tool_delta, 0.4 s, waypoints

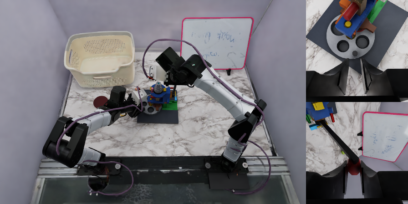R 137 653 500, 2 80 60, 3 -60 80, 24. L -58 867 453, 70 55 45, 55 -2 -84, 27. Camera 940, 1 87 49, 100 -1 0

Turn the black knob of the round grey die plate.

R507547550494501499476 L500500500500500500499
